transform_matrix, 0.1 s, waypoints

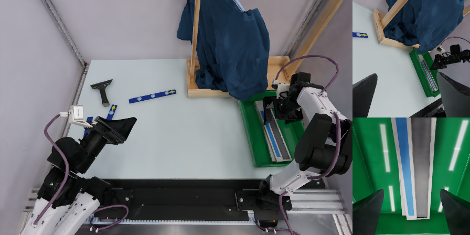R 309 -398 95, 28 1 -96, 5 -100 0, 88. L 191 188 305, 90 -44 1, -31 -62 72, 88. Camera -126 11 858, 51 2 -86, 1 -100 -2
right matrix: 0.959 0.048 0.279 0.309 0.046 -0.999 0.012 -0.398 0.279 0.001 -0.960 0.095; gripper: 0.088
left matrix: 0.313 -0.307 0.899 0.191 0.650 -0.620 -0.438 0.188 0.692 0.722 0.005 0.305; gripper: 0.088

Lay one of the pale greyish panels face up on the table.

right matrix: 0.959 0.057 0.277 0.307 0.055 -0.998 0.013 -0.399 0.278 0.003 -0.961 0.091
left matrix: 0.313 -0.307 0.899 0.191 0.650 -0.620 -0.438 0.188 0.692 0.722 0.006 0.305
